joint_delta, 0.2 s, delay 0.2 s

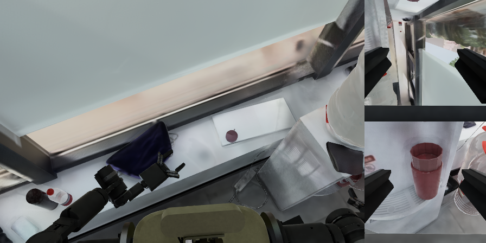R joints -127 10 28 -71 89 -71 12, 208 -755 216, 88 -11 -47, -13 -99 -1, 76. L joints -129 -110 -34 -46 0 93 -22, 428 49 207, 59 -80 -7, 81 59 0, 76. Camera -15 33 1518, 43 -1 -90, -7 -100 -2

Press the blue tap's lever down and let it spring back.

R410344424411589365568502 L501502501502500497499501
